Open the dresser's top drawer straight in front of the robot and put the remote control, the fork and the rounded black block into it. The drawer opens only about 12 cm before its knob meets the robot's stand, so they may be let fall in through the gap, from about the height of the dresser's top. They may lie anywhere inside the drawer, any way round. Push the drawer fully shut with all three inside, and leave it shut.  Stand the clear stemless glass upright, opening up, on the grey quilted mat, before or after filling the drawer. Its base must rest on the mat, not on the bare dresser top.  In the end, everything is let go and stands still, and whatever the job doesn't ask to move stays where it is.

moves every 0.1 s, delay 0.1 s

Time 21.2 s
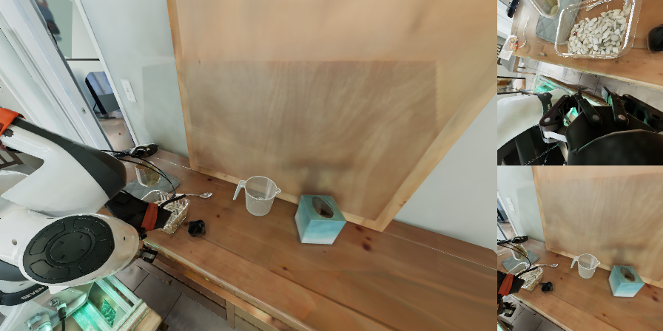C534 R421625309465583543590543490052e348497284

R475538503505513512500
R470541505506513512500
R467543506507512512500
R466542506507511511500
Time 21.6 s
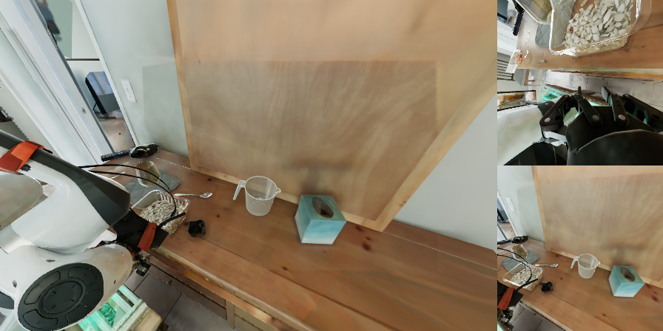C534 R414635310463576553583553481052e357496284

R468539505506510510500
R472534504504508509500
R477529503503506508500
R481525502502504507500
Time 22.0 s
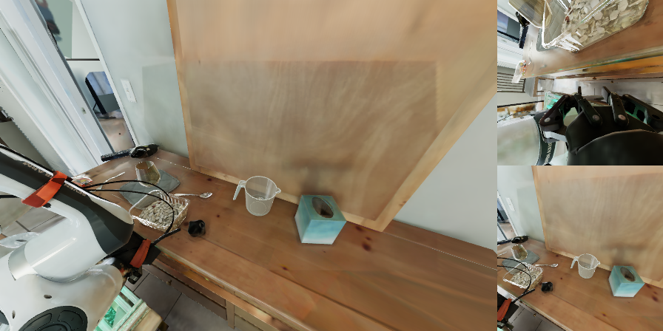C534 R406644313463569562575562476052e369495285

R483521501502503506500
R485519500501502504500
R487517499501502504500
R488515499501501503500
